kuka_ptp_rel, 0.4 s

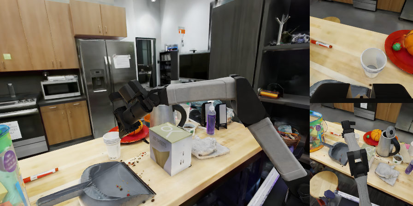R joints 34 126 119 -30 14 14, 512 302 160, 78 22 -58, 24 -97 -5, 5. Camera 5 548 449, 74 -62 -27, -65 -76 -4

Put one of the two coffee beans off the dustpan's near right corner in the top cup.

PTP_REL {A1 -3.34, A2 8.51, A3 11.11, A4 1.24, A5 -4.60, A6 -4.91}
GRIP(0.0)
